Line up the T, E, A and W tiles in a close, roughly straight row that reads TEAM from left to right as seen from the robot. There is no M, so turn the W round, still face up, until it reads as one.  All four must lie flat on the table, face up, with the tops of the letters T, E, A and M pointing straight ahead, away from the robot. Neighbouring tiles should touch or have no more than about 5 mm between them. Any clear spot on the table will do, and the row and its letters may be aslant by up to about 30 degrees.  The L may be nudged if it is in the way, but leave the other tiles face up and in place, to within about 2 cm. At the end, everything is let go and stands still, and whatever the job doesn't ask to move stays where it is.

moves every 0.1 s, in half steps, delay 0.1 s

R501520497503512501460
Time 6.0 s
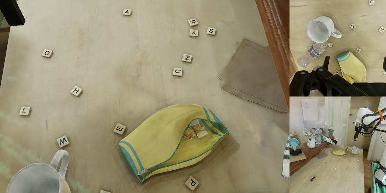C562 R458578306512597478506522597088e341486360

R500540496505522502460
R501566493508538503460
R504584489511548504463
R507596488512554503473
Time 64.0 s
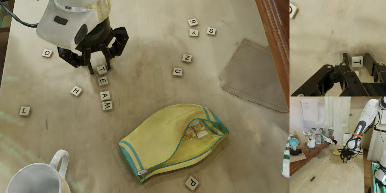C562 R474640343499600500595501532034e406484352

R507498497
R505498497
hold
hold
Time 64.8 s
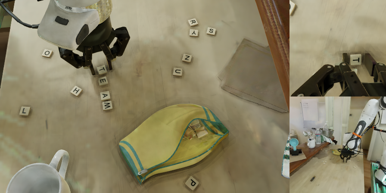C562 R475640342500600500594500533034e406484352

R498502501500500500466
R499502503500500500466
R499502503500500500470
R498502501500500500480
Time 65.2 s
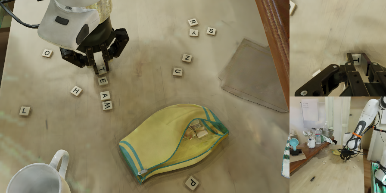C562 R475640342500600500594500533017e406484352

R500502500500500500483
R500502500500500500483
R499500498500508500483
R500500496500516500490
R500500491500522500490
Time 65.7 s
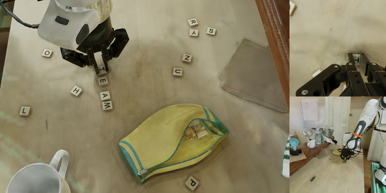C562 R475640342500600500595500531017e406484352

R500500487501524502490
R503500483501518502490
R504500480501512502490
R503500479501508502490
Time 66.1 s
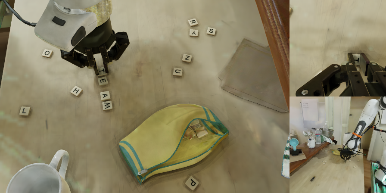C562 R476640340500600500597500524017e406484352

R503500479501506502490
R501500479
R502500481
R502500481
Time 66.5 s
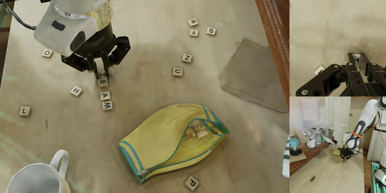C562 R476640338501600499598500522017e407484351

R502500481
R502500481
R501500479
R500500482
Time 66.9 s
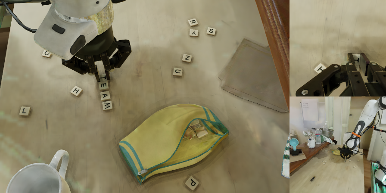C562 R477640336501600499598499521017e407484351

R499500485
R498500487
R497500490
R497500493
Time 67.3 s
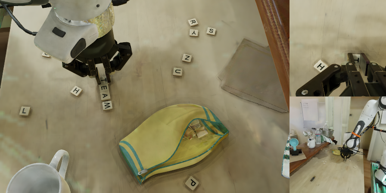C562 R477640335501600499598499521017e407484350

R497500493
R497500493
R496500495
hold
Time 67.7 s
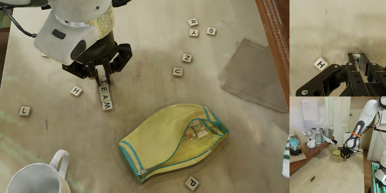C562 R477640334501600499598500521017e407484350

R497500504
R498500505
R499500507
R499500507
